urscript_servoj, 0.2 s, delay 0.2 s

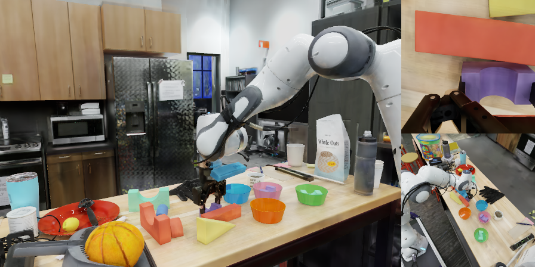R joints 4 20 2 -116 -2 137 5, 598 63 24, 0 -1 -100, -4 100 -1, 70. Camera -79 663 440, 76 -63 -15, -64 -77 -2
servoj([0.0671, 0.3534, 0.0386, -2.0208, -0.0399, 2.3917, 0.0843])
rq_move(52)

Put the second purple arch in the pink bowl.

servoj([0.0661, 0.3025, 0.0404, -2.0128, -0.0357, 2.3336, 0.0812])
rq_move(170)
